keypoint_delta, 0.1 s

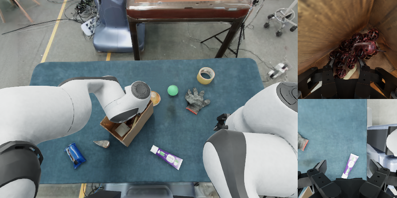R 225 549 80, -1 100 -6, -5 -6 -100, 85. L -99 801 274, -20 98 8, 94 16 30, 41. Camera 847, -2 91 41, 100 2 0

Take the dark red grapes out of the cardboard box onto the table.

L498492496463494487539507512
